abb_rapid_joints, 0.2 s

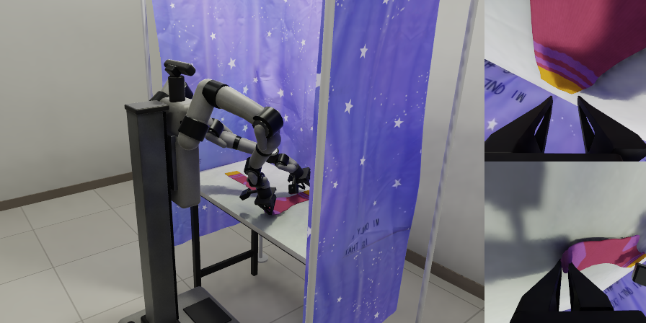R joints -61 63 -110 -119 -28 37 -23, 285 -200 20, 32 1 -95, 81 52 28, 10. L joints -34 -6 -57 -59 -88 2 -49, 577 -118 32, 61 -12 -79, -32 87 -37, 41. Camera -733 -1428 823, 55 76 -34, 81 -58 0
T_ROB_R: MoveAbsJ [-60.9,62.9,-110.0,-119.2,-27.8,36.6,-23.1], vmax, fine, tool0;
T_ROB_R: g_MoveTo 9.9;
T_ROB_L: MoveAbsJ [-34.2,-6.0,-57.3,-58.5,-87.9,1.5,-48.7], vmax, fine, tool0;
T_ROB_L: g_MoveTo 41.1;

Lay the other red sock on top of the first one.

T_ROB_R: g_MoveTo 0.0;
T_ROB_L: MoveAbsJ [-33.6,-4.3,-57.7,-60.2,-87.8,2.2,-48.7], vmax, fine, tool0;
T_ROB_L: g_MoveTo 41.6;
